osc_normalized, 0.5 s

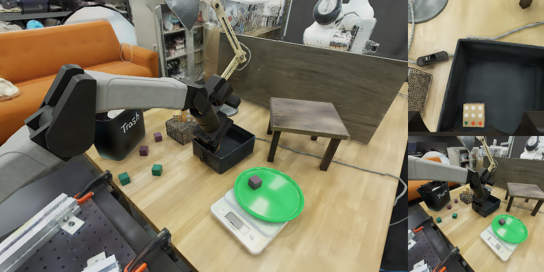R 609 -70 43, 57 12 -81, 3 -99 -12, 41. Camera 188 -396 473, 62 52 -59, 64 -77 0

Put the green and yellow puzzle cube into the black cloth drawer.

[-0.100, 0.045, 0.459, 0.000, -0.067, 0.071, -0.11]
